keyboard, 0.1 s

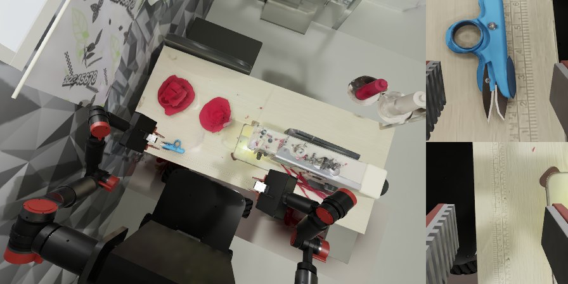R 152 823 -50, -46 87 20, 39 0 92, 36. L -236 941 124, 49 85 -22, -40 -1 -92, 46. Camera 1044, 0 99 13, 100 0 0

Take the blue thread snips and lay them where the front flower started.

L> f2 s1 x1
